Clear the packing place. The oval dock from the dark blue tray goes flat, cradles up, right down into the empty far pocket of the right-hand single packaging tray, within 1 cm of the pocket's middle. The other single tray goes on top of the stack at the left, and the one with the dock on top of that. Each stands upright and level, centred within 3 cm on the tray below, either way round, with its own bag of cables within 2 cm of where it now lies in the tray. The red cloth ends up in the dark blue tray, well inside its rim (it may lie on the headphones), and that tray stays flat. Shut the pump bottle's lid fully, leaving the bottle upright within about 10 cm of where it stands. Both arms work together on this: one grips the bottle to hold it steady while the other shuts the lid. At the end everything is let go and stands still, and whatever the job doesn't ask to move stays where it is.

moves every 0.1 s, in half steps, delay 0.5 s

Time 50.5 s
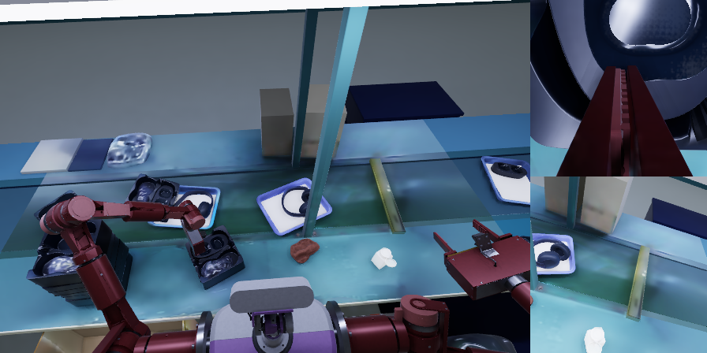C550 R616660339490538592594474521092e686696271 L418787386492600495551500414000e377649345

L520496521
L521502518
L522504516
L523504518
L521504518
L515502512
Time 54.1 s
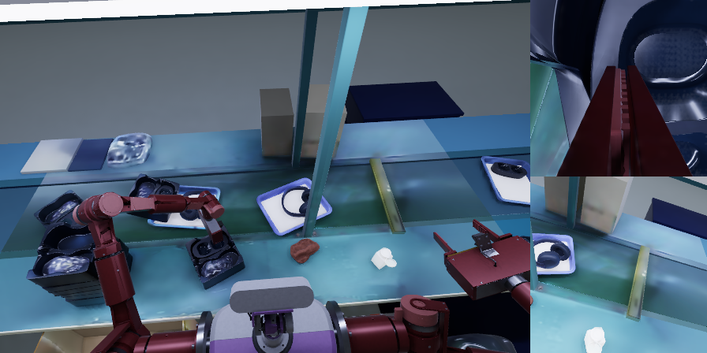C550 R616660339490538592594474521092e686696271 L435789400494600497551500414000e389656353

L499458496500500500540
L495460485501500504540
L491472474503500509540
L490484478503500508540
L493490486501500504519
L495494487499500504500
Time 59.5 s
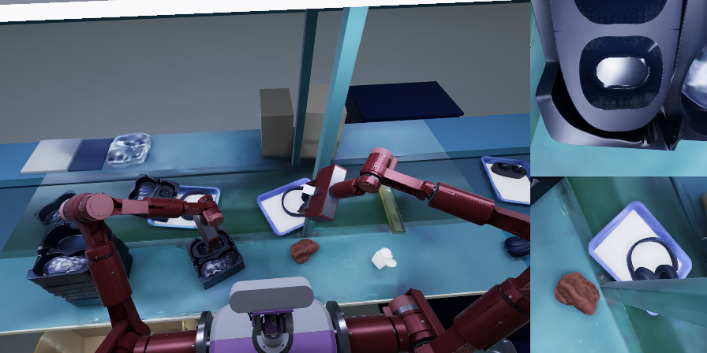C550 R521701388460583539527470591092e631625317 L431778389484599499551507414092e391644345

R392608431482478510500e415566586
R407592430482480510500e425564572
R423574435484484510500e438560555
R441558446488488508500e453550541
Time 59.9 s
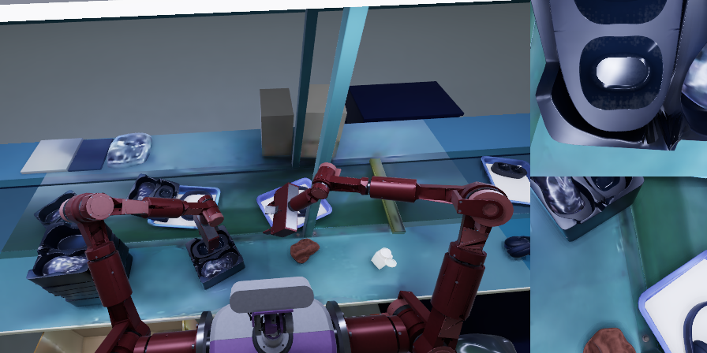C550 R490731382448584515505485599092e610631344 L431778389484599499551507414092e391644345

R457540460494492506500e465536529
R475522475495496504500e480522515
R490508489e491508505
hold
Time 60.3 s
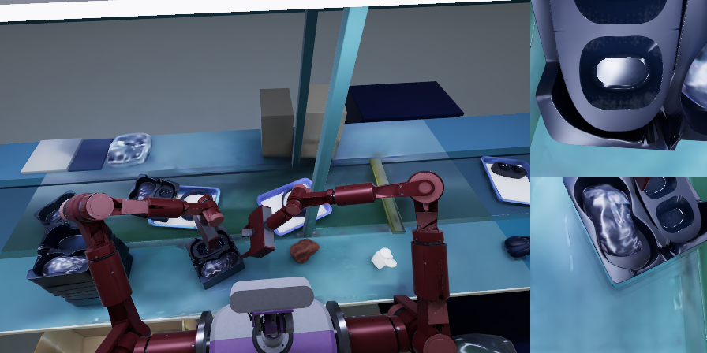C550 R469752367441580496490498599092e594644361 L431778389484599499551507414092e391644345

hold
hold
hold
R494510500500500500460 L496510501
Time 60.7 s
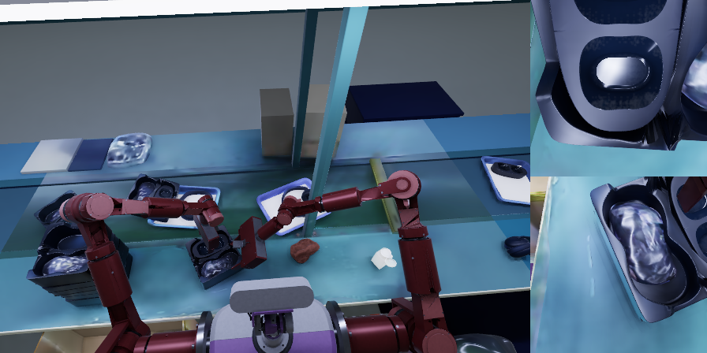C550 R464755363439578492487500599092e589649365 L431778389484599499551507414092e391644345

R489522499500500500460 L494520500503500497500
R491520499500500500460 L496518499
R490520497500500500460 L496518501501502497500
R487524498500500500460 L494522502502502495500
R489520499500500500474 L496520499
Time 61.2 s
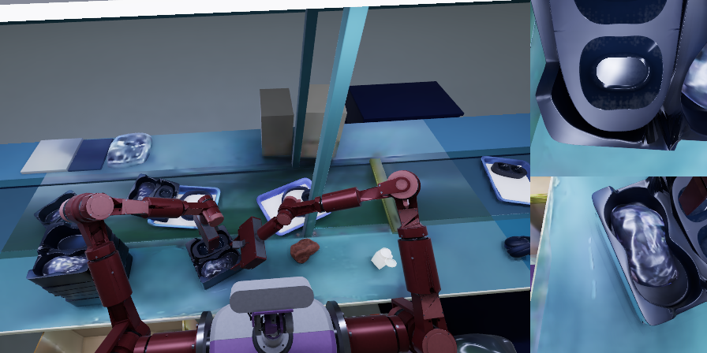C550 R463756363438578492487500599072e588650365 L431778389484599499551508414092e391644345

R489520498500500500494 L496518501501500497500
R489524498 L494522502501500497500
R490520497 L496518499501500497500
R489520499 L498512501
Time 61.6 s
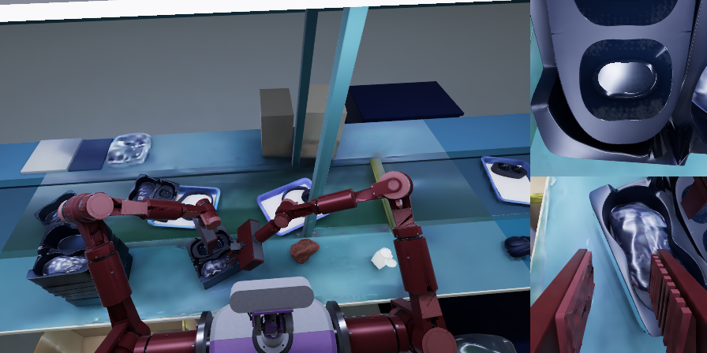C550 R461761363438578492487500599003e584652366 L430783389487599502550508414092e390645345

R487524500e487522511 L498510501
R490520497 L498508501
R490520497 L498508501
R489522498 L500508500
